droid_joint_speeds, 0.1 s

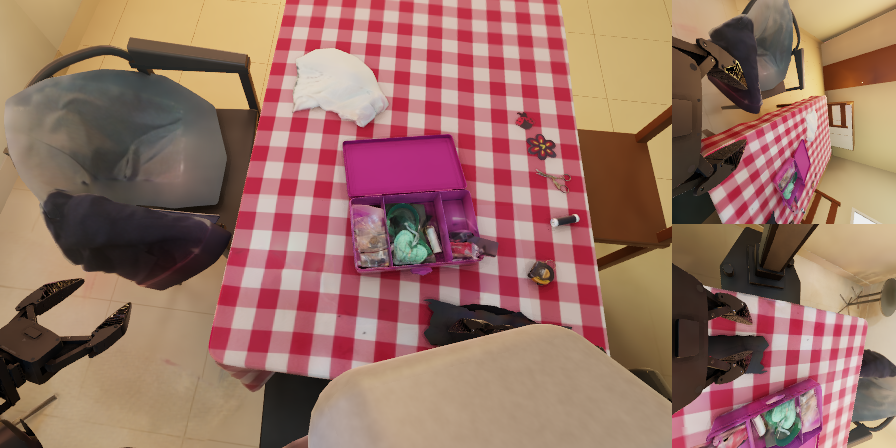R joints 41 -40 1 -141 29 22 62, 207 -169 39, 16 49 -86, 99 -6 15, 52. L joints 32 8 61 -139 1 45 -78, 269 450 204, 75 -31 -58, -38 -92 0, 92. Camera 146 64 846, 37 1 -93, 3 -100 0

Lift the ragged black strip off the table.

[-0.09, 0.03, 0.14, 0.14, 0.04, -0.04, -0.07, 0.46, 0.00, 0.00, 0.00, 0.00, 0.00, 0.00, 0.00, 0.00]
